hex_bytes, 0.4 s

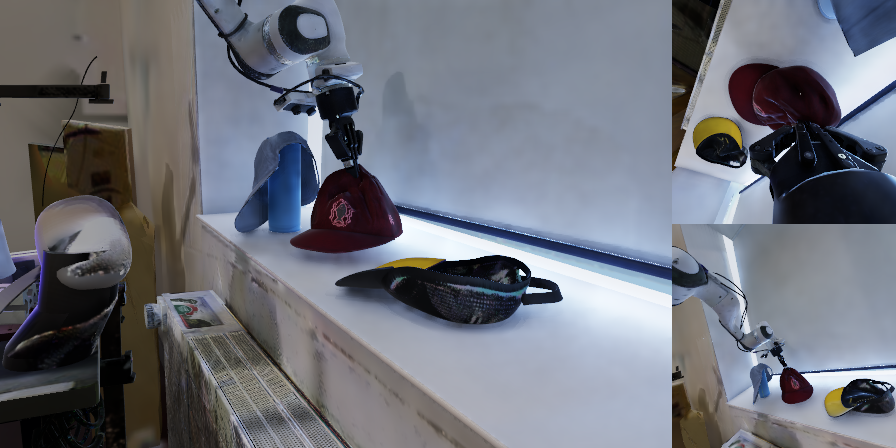R 35 105 1076, 24 96 -12, 42 0 91, 6. Camera 250, 0 19 98, 100 -1 0

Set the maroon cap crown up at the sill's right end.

7F37F97EB800800800FFF
